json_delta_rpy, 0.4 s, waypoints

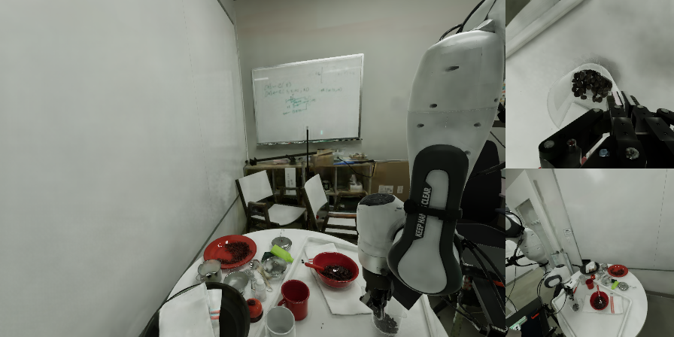R 391 31 97, -6 -8 -100, 47 88 -10, 3. Camera 394 566 632, 56 -79 -24, -82 -56 -8

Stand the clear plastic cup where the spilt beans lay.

{"arm": {"position": {"x": -2.2, "y": -157.1, "z": 13.5}, "rotation": {"roll": 0.4, "pitch": -0.8, "yaw": 1.3}, "grip": 0.00}}
